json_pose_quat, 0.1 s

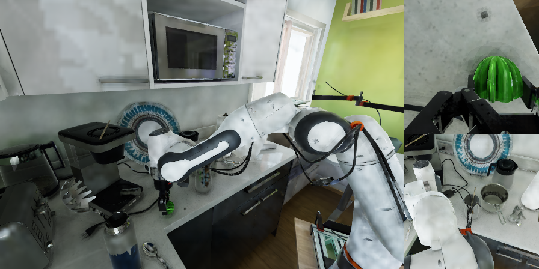R 687 115 29, 0 0 -100, -49 87 0, 55. Camera 321 528 565, 41 -84 -36, -90 -44 1
{"arm": {"position": [0.687, 0.115, 0.029], "rotation": [0.001, -0.251, 0.968, -0.001], "gripper": 0.055}}

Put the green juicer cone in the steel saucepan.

{"arm": {"position": [0.688, 0.115, 0.040], "rotation": [0.000, -0.250, 0.968, 0.003], "gripper": 0.015}}
